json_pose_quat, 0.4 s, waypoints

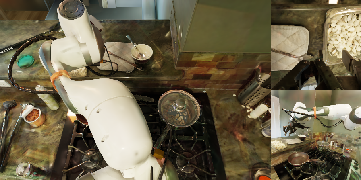R 784 268 304, 40 21 -89, -11 98 18, 40. Camera 230 0 875, 54 4 -84, 6 -100 -1
{"arm": {"position": [0.784, 0.268, 0.304], "rotation": [0.211, -0.035, 0.972, 0.101], "gripper": 0.040}}

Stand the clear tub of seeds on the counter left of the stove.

{"arm": {"position": [0.793, 0.267, 0.307], "rotation": [0.212, -0.030, 0.971, 0.105]}}
